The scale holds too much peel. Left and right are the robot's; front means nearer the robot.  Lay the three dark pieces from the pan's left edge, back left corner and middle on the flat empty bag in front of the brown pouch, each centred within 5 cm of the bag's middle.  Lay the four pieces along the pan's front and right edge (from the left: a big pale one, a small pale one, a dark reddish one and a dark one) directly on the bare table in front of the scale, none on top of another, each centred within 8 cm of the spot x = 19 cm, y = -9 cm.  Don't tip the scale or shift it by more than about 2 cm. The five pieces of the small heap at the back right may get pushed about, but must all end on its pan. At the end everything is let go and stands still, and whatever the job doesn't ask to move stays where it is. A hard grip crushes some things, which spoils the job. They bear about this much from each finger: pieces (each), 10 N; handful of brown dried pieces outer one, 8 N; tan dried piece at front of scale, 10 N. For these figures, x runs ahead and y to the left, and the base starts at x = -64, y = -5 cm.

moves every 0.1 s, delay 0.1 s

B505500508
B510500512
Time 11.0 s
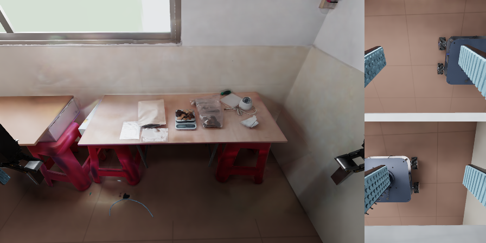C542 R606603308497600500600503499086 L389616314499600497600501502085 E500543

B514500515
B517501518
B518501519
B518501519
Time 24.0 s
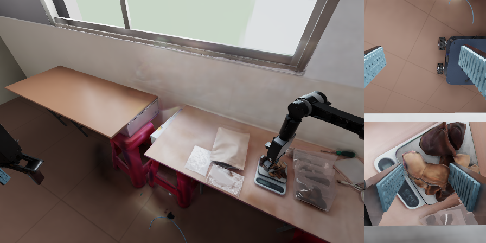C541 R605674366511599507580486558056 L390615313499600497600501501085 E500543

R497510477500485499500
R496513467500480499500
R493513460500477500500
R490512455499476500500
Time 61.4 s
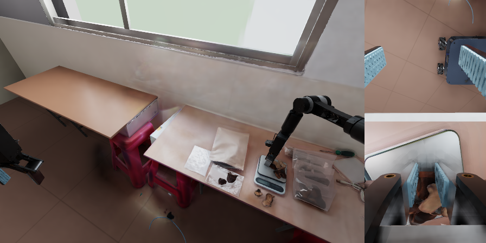C541 R609683376500600500569500572021 L390615313499600497600501501085 E500543

R488499502
R488499502
R492499502
R497493501
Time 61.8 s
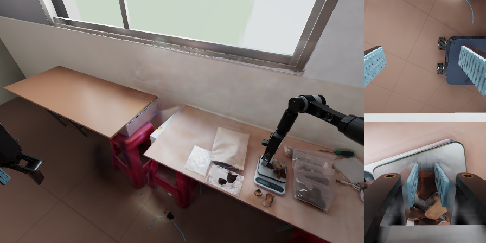C541 R605683377500600500569500572021 L390615313499600497600501501085 E500543

R499488500
R500486500
R500486500
R500486500
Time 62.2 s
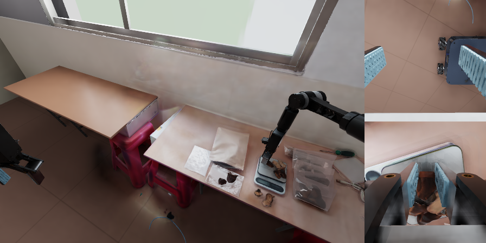C541 R604678377500600500569500572021 L390615313499600497600501501085 E500543

R500486501
R501492501
hold
hold
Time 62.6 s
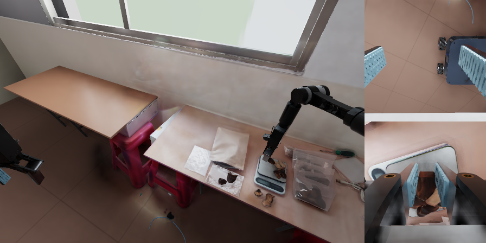C541 R605674378500600500569500572021 L390615313499600497600501501085 E500543

hold
R487502500500499500500
R453506499500497499500
R415510495499494499500
R391512487499492500500
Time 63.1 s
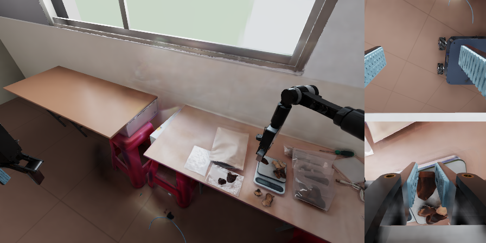C541 R589674382501600500567500574021 L389615315499600497600501502085 E500543

R387510479500492501500
R403507475501493501500
R438504481501495500500
R476501492
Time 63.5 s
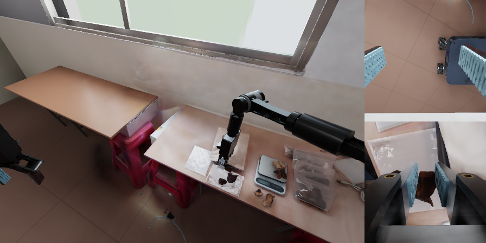C541 R548678369500600500560500580021 L390615313499600497600501501085 E500543

R496500499
hold
hold
hold
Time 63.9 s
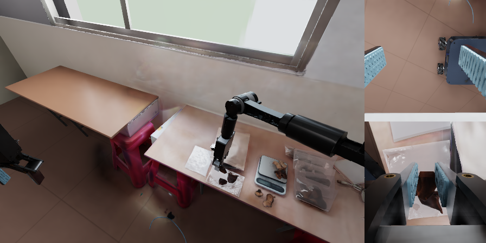C541 R545679368500600500559500581021 L390615313499600497600501501085 E500543

hold
R500506500
R500512500
R500514499499499500500
R499514499
R499514499
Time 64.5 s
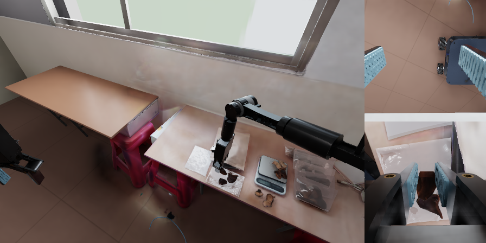C541 R546683368500600500559500581021 L390615313499600497600501501085 E500543

R499513499500499500500
R500511500
R500505500500499500514
R500501499500500500514
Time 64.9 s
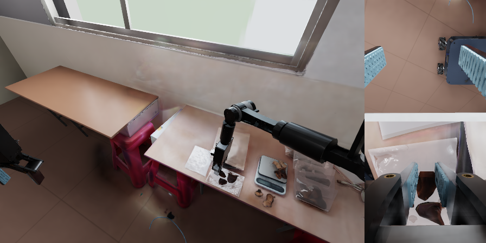C541 R546688368500600499558500581021 L390615313499600497600501501085 E500543

R500500500500500500510
hold
hold
hold
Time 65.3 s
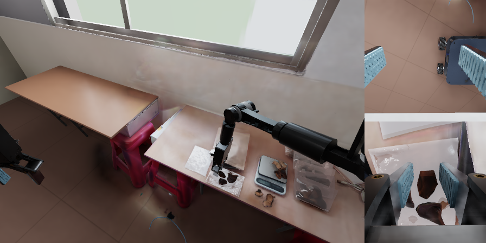C541 R546688368500600499558500582033 L390615313499600497600501501085 E500543

hold
R500494500
R500488500
R500487500
R500486500
R500486500
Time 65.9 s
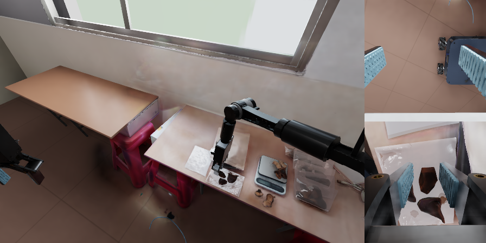C541 R546685367500600499557500582033 L390615313499600497600501501085 E500543

R501486501
R500486501
R500492500
hold
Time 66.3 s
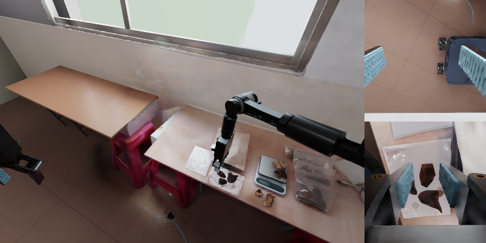C541 R546679368500600499557500582033 L390615313499600497600501501085 E500543

hold
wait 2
R504500501500502500500
R515501502500507500500
R529501503500513500500
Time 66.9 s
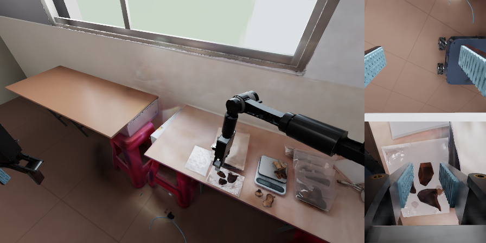C541 R547678368500600500560500580033 L390615313499600497600501501085 E500543

R542500503500518500500
R553499501500522500500
R561498498500526500500
R566497494500528500500
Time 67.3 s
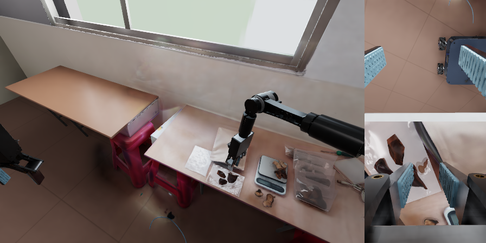C541 R566678368500600499581500558033 L390615313499600497600501501085 E500543

R567496488500529500500
R566495484500530500500
R561494480500529500500
R554494478500526500500
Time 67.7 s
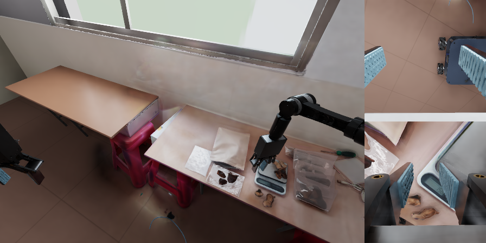C541 R593676362500600499599500516033 L390615313499600497600501501085 E500543

R546494478500523499500
R537494480500520499500
R527496484500514500500
R516498490500508500500
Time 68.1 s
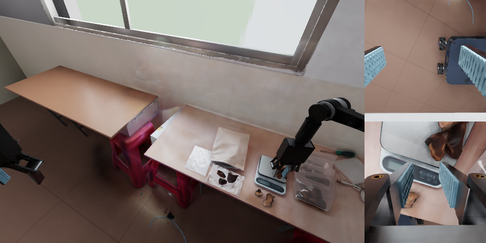C541 R611674353501600499599499483033 L390615313499600497600501501085 E500543

R505499496501503500500
hold
hold
hold
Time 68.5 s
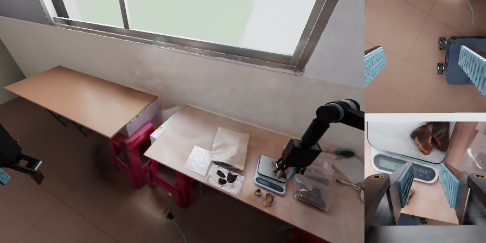C541 R613673351500600500598500478033 L390615313499600497600501501085 E500543

hold
R500504501
R500509501
R501509500
R500508500
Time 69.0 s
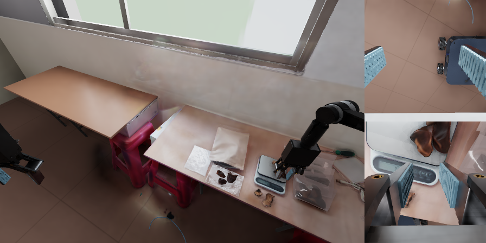C541 R613674352500600500598500478033 L390615313499600497600501501085 E500543

R500508500
R499507500
R500506500
R500506500
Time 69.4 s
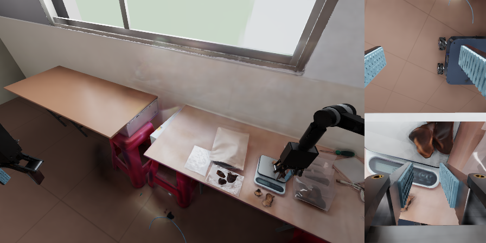C541 R613678352500600500598500478033 L390615313499600497600501501085 E500543

R500506500499499500500
R500505500
R499504500
R499503500
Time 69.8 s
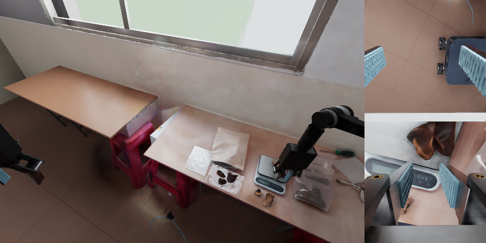C541 R614680352500600500598500479033 L390615313499600497600501501085 E500543

R500503500
R500503500
R500503500
R500503501
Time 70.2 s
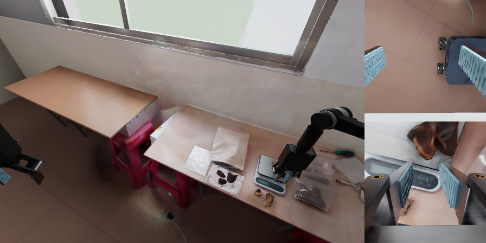C541 R613681352500600499598500479033 L390615313499600497600501501085 E500543

R500503500
R500501501
R501500502
R501500502
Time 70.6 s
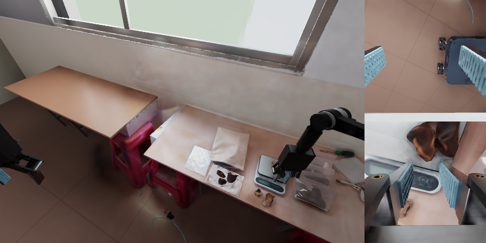C541 R613682353500600499598500479033 L390615313499600497600501501085 E500543

R500500502
R500500502
R501500502
R501500503
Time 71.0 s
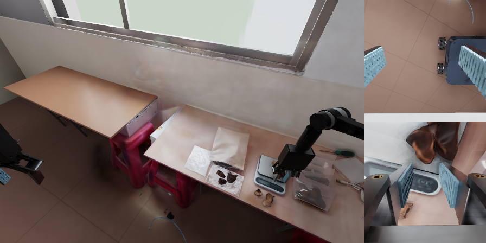C541 R614682353500600499598500479033 L390615313499600497600501501085 E500543

R500500502
hold
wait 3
R500500505
R499500509
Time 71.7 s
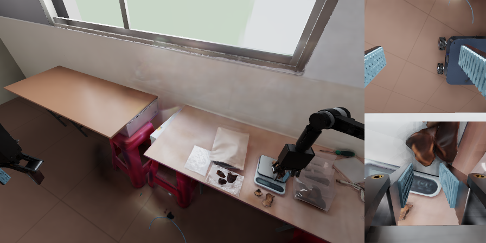C541 R614683354500600499598499479033 L390615313499600497600501501085 E500543

R499500506501501500488
R499500501500500500488
R500500500500500500492
hold
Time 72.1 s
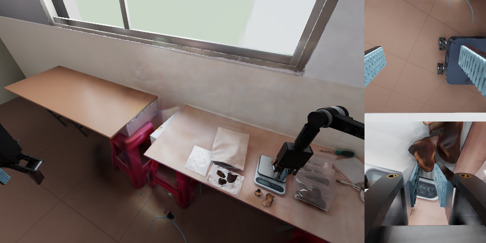C541 R614683356500600499598500479019 L390615313499600497600501501085 E500543

hold
hold
R498499498
R496497497
